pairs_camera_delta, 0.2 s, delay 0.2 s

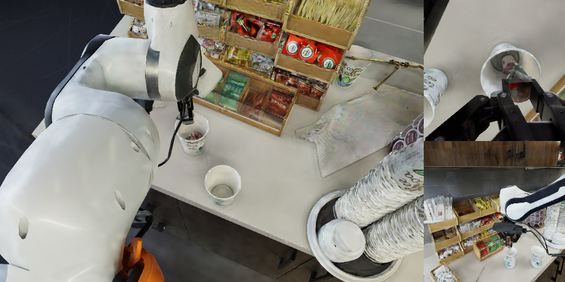R -60 -63 809, 3 48 88, -13 -87 48, 28. Camera 848, 0 -47 -88

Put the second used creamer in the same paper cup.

position x=+6 y=+3 z=-1 rotation rx=+0.4 ry=-1.7 rz=-0.2 grip=-28
